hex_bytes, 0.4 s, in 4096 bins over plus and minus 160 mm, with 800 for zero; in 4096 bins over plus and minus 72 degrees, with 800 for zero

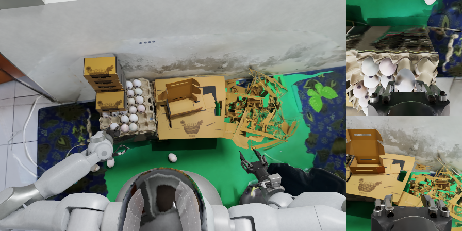R 337 1096 199, -17 60 78, 98 0 21, 60. L -295 1214 342, -4 84 55, -99 4 -13, 42. Camera 1478, 1 95 32, 100 -1 0

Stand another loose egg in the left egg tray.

8008008008008008005E37F48038247EE7F8830A1E
